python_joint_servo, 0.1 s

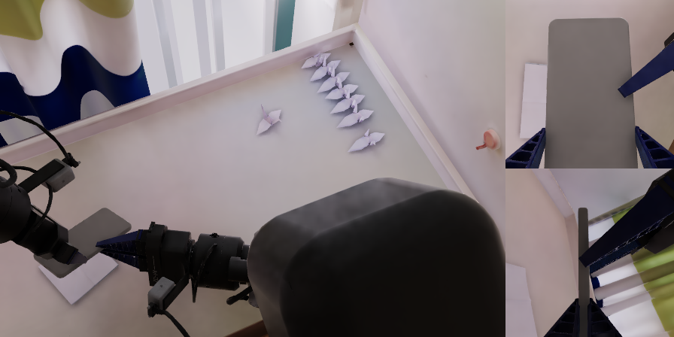R joints -33 -7 48 -56 11 -25 -126, 427 182 114, 45 89 0, 36 -18 92, 9. L joints -59 49 -35 -61 83 90 132, 445 231 125, -6 -36 -93, -85 -47 24, 75. Camera -15 104 1098, 43 -19 -88, -40 -91 0
right.servo_j([-0.582, -0.117, 0.834, -0.984, 0.194, -0.445, -2.195])
right.gripper.move(0.009)
left.servo_j([-1.027, 0.861, -0.611, -1.065, 1.450, 1.565, 2.307])
left.gripper.move(0.075)

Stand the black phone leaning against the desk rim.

right.servo_j([-0.580, -0.116, 0.832, -0.984, 0.194, -0.445, -2.197])
right.gripper.move(0.000)
left.gripper.move(0.034)
